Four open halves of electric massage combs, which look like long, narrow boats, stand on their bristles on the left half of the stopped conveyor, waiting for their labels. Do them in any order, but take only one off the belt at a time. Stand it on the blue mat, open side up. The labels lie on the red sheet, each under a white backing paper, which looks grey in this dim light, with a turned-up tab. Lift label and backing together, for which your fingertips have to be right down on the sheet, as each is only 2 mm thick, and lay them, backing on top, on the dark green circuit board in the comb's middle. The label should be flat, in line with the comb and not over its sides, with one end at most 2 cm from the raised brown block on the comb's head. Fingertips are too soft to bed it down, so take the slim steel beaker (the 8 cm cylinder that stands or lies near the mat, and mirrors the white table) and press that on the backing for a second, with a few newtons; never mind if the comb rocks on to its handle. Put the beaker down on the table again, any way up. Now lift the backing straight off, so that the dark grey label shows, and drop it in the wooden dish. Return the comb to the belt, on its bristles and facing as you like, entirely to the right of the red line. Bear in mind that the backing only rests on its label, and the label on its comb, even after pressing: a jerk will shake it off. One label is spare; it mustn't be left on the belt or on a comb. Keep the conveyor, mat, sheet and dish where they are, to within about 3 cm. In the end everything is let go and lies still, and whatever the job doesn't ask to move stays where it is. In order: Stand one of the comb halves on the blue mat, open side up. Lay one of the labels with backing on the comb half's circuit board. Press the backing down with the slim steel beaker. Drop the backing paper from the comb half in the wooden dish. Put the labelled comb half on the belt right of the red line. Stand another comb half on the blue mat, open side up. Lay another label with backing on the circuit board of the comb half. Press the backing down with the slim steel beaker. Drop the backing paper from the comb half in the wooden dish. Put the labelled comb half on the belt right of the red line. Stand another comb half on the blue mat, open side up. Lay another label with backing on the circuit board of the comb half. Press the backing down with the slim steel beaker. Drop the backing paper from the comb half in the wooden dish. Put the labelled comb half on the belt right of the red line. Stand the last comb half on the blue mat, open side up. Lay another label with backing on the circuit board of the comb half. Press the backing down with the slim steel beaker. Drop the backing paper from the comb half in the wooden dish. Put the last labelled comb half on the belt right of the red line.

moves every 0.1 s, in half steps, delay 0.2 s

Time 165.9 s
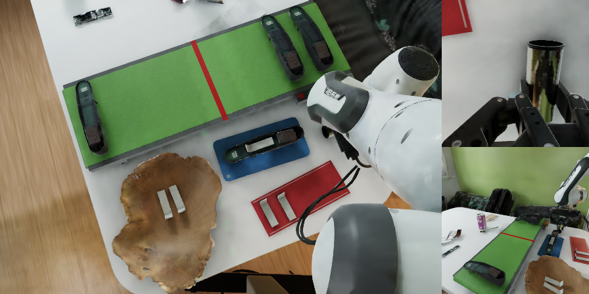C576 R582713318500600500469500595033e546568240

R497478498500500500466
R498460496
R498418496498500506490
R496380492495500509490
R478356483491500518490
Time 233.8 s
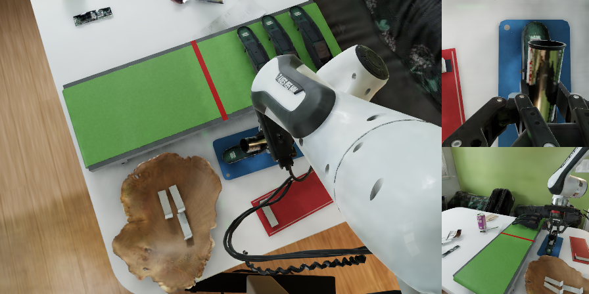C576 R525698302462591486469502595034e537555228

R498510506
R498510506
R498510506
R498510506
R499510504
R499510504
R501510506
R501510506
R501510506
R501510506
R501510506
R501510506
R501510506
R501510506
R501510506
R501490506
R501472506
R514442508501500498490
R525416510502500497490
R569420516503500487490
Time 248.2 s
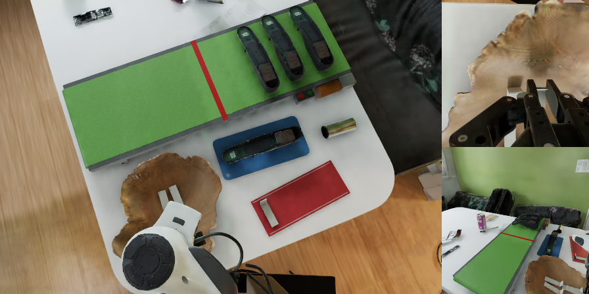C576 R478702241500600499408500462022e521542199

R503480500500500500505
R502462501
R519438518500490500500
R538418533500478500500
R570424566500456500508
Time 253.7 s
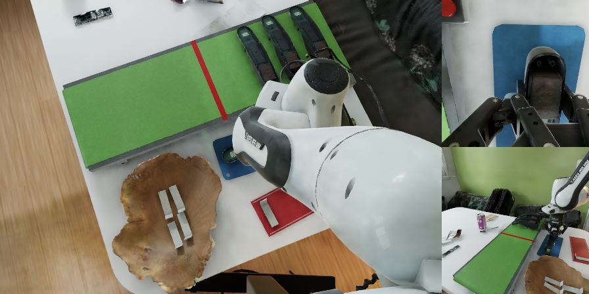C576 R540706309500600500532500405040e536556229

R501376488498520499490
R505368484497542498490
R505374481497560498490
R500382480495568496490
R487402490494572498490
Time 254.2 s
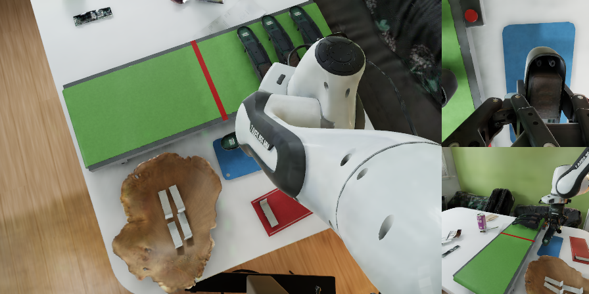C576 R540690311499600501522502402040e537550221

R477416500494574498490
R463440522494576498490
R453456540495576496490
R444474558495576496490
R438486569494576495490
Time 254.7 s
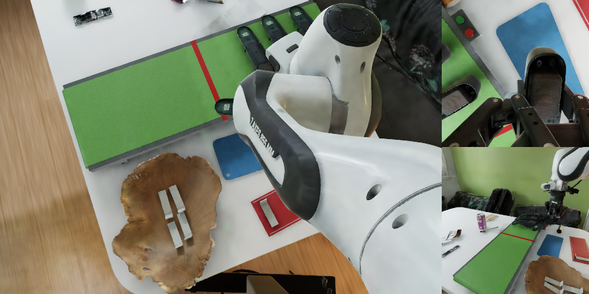C576 R536675313498600501478501403040e536545213

R437496577494578495490
R437502583494578495490
R436504587492578497490
R435502586494578498490
R437506583494578498490
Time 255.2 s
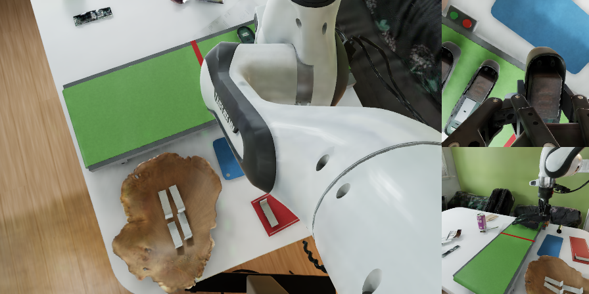C576 R523672324498600502436500423040e532549218

R440512580494578498490
R456538562492556497490
R468564546494536495490
R485576529494520495490
R495578519495512496490
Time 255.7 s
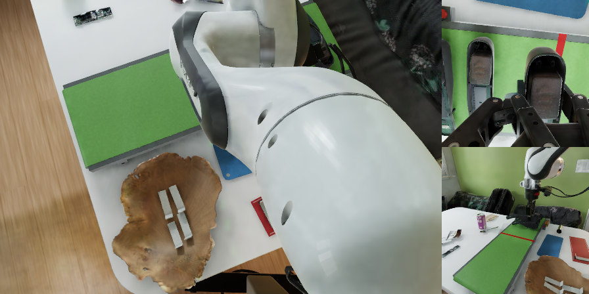C576 R512675336498600502410499456040e526557228

R498566519500508497490
R498554516500506497490
R496538515500506497490
R494528513
R494520513
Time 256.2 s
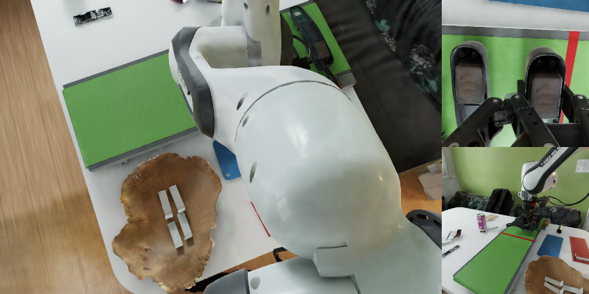C576 R511689337499600499408499460040e523564234

R493518512
R493512512
R493506509
R494502511
R494498511
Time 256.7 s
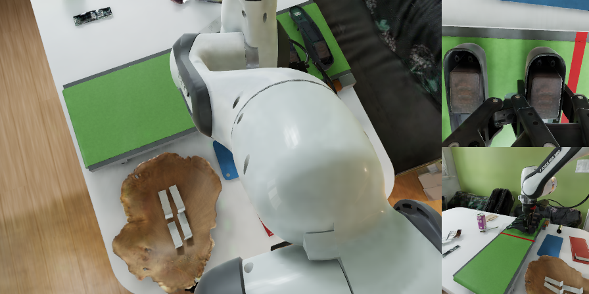C576 R511693338500600499408500460040e523566236

R494498511
R494498511
R494500508
R495500503
hold
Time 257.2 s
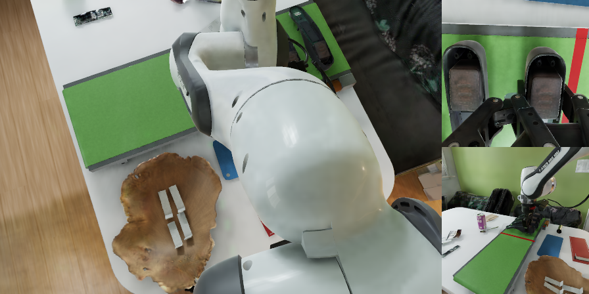C576 R511693339500600500408500461040e523567237

hold
R501498496
R501498496
R502498497
hold
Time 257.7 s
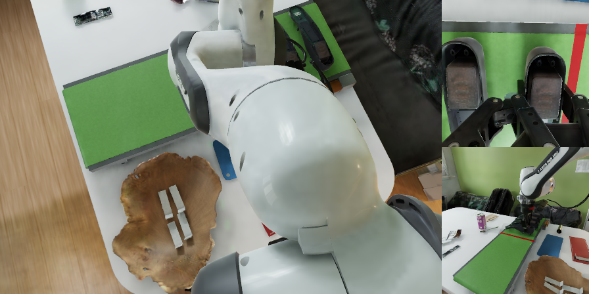C576 R510693339500600500407500462040e522568237

hold
hold
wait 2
R501498498500500500516
R501498498500500500516
R501498498500500500516
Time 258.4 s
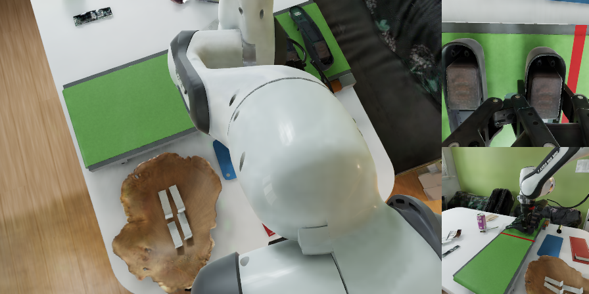C576 R510693339500600499407500462040e522568237

R501498498500500500510
R500478497
R500458497
R497412500
R498374503
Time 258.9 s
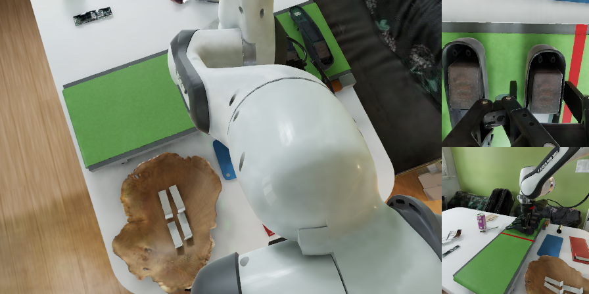C576 R511692339500600499407500462056e522567237

R495352516
R491344528
R491374531501500498506
R492408532500500497506
R500456523501500496505
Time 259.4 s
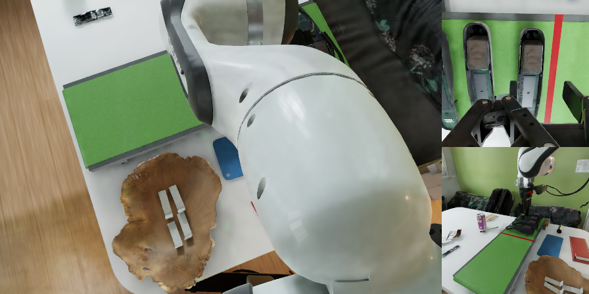C576 R508669343498600499407498462056e524561232

R505488517
R508506509
R508512506
R508512506
R508510506
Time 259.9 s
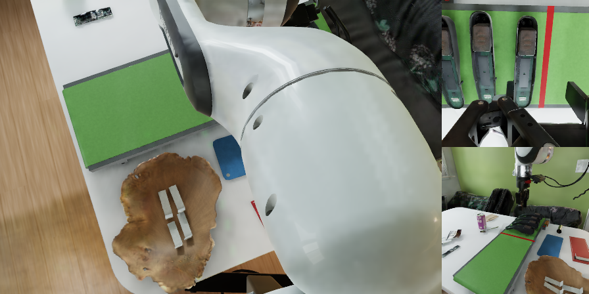C576 R507659345498600500407498462062e524560231

R505508507
R502504507
R499502507
R499500504
hold
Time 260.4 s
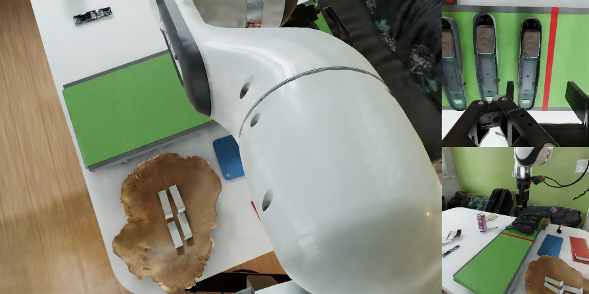C576 R508661345500600500407500462062e524560231

hold
hold
hold
hold
hold
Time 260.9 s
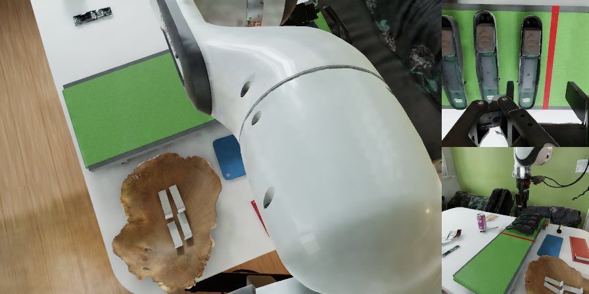C576 R508661346500600500407500462062e524561232

hold
hold
hold
hold
hold
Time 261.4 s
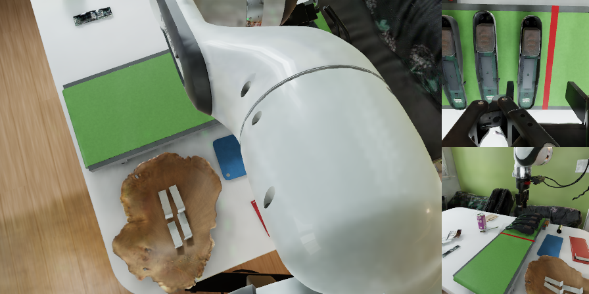C576 R508661346500600500407500462062e524561232

hold
hold
hold
hold
hold
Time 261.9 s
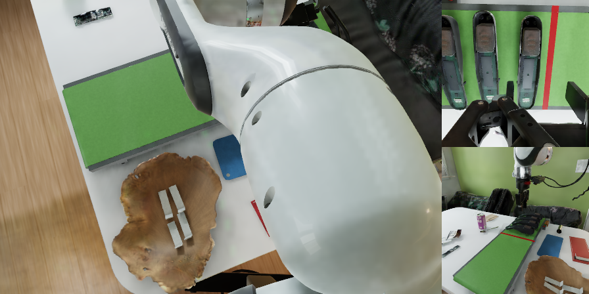C576 R508661346500600500407500462062e524561232

done
